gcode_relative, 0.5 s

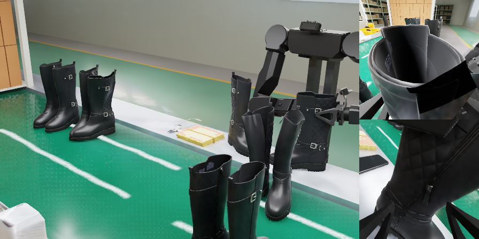R 481 173 160, 79 57 -22, 60 -65 47, 75. L 512 222 248, 22 -97 -9, -97 -22 2, 74. Base. Camera 2010 830 769, -69 -63 -34, -67 74 0

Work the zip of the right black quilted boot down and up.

T1 G91 G1 X-57.4 Y-78.4 Z24.3 A9.2 B5.2 C19.3 S75.1
T2 G91 G1 X-24.0 Y66.6 Z14.2 A-0.6 B-1.1 C7.0 S75.1
M100 (base) 0.0 0.0 -0.1
